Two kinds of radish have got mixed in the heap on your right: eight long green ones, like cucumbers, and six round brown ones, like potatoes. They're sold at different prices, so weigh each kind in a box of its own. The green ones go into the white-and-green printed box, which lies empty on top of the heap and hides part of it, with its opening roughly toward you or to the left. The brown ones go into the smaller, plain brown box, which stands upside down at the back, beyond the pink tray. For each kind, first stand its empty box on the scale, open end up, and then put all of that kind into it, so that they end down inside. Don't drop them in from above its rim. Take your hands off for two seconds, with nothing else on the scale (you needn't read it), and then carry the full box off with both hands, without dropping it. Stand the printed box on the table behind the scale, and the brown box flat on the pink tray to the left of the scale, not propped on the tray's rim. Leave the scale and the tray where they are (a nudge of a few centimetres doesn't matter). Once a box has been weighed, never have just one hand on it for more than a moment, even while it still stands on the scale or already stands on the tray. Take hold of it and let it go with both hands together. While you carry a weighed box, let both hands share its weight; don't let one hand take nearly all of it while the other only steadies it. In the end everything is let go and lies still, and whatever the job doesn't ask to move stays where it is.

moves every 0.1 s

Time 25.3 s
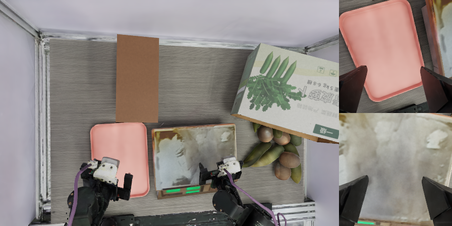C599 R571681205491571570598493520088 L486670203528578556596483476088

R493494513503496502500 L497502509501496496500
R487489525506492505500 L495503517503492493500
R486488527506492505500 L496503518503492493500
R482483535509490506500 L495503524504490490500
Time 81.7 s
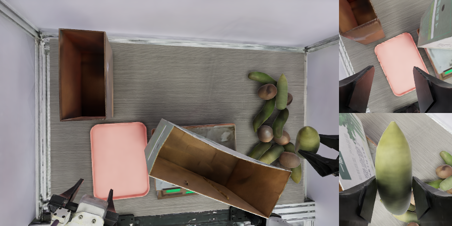C599 R613621230433552554568512572055 L481620208528564571593501463064

R444426500521487513490
R444425496521487513490
R442429491519487512490
R442437489516487511490
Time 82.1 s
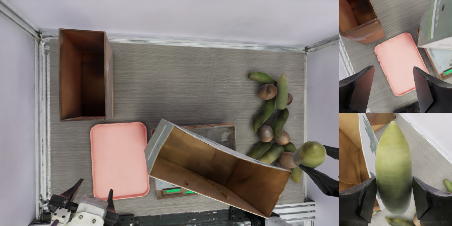C599 R597602224423536553558506581055 L481620208528564571593501463064

R447451488512489509490
R452463491509492508490
R460480498505494506490
R462486500505496503490
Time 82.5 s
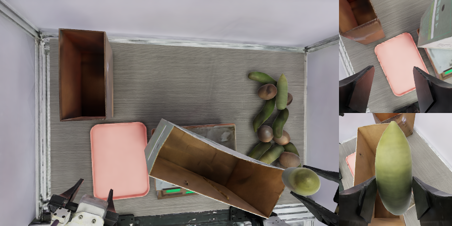C599 R582592215415529544548506588055 L481620208528564571593501463064

R462486497507497502490
R462486496508497501490
R462495498507498499490
R464505502507499497490
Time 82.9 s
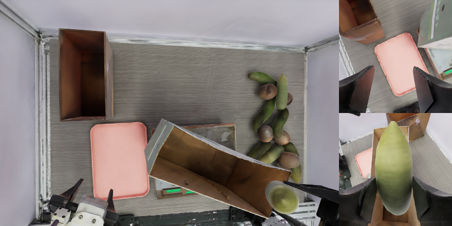C599 R571593207413531537541506591055 L481620208528564571593501463064

R465513507506499496490
R471522515505501494490
R476525523506502494490
R479529528507502493490
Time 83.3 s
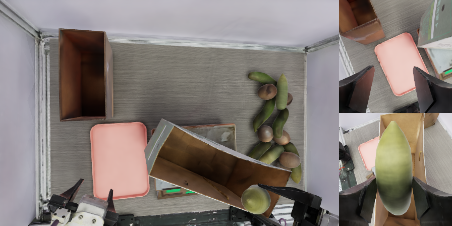C599 R564604204415542532539509592055 L481620208528564571593501463064

R482532528507502493490
R482531526508501493490
R483530525509500493490
R484529523509500493490
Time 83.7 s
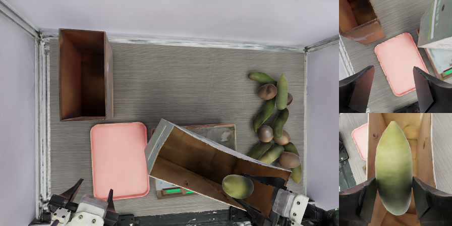C599 R562620205421554529540510591055 L481620208528564571593501463064

R485529523509500493490
R486532522508500493490
R487533521508499493490
R489534520508499493490
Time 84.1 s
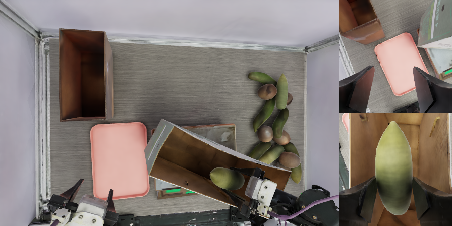C599 R561634205428564526540509591055 L481620208528564571593501463064

R490534520508499493490
R491534518507499493490
R492534518507499493490
R493532517507499493490
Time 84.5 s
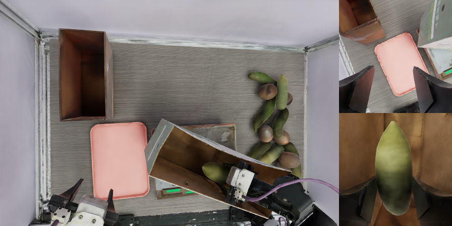C599 R563648204435573522540508591055 L481620208528564571593501463064

R492521517508499496490
R492516517508498497490
R492512516508498498490
R492512516507498498490
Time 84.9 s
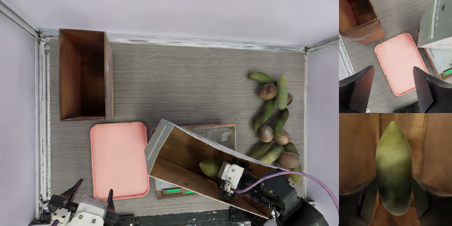C599 R564655204440577521540507591055 L481620208528564571593501463064

R492513514506498498490
R491510514506498499490
R490506515507498500490
R490505515507498500490
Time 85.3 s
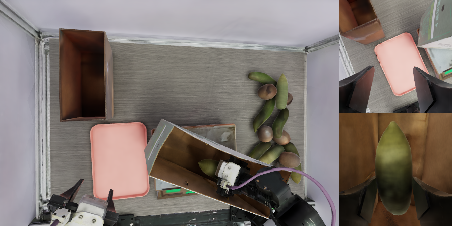C599 R565659204442579519540507591055 L481620208528564571593501463064

R490505514507498500490
R490507513506498500490
R491508512506498500490
R491506512506498500490
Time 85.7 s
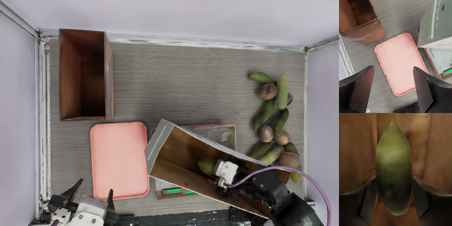C599 R566662203443580518540508591055 L481620208528564571593501463064

R490503514506499500514
R489499515507499501509
R489498515507499501508
R490499514506499501500
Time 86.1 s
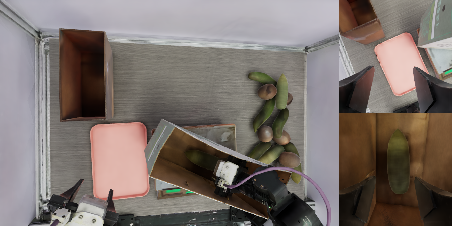C599 R565661204443579520540506591064 L481620208528564571593501463064

R491503512505499500500
R491504512504499499500
R492505511503499499500
R495506509
